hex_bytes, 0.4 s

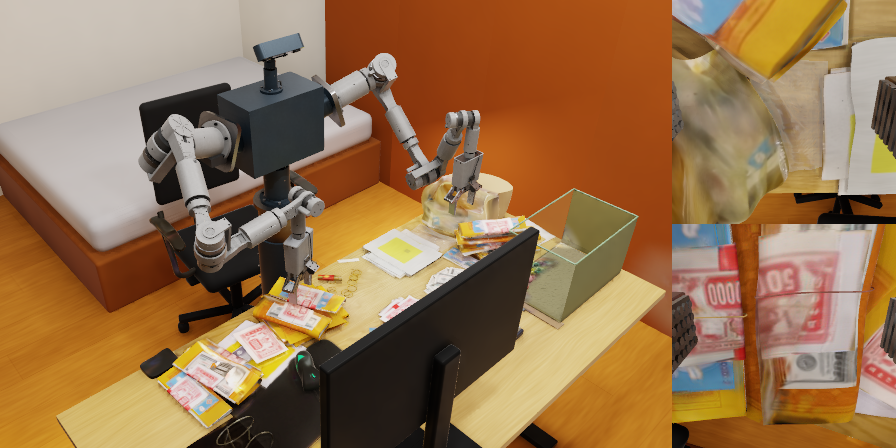R -100 1183 1386, 0 100 0, -42 0 -91, 79. L 407 1138 1752, -1 100 2, -75 1 -66, 81. Camera 1299, 0 56 83, 100 0 0

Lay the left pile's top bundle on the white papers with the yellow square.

8559656E38007FE800006800800800800800800000
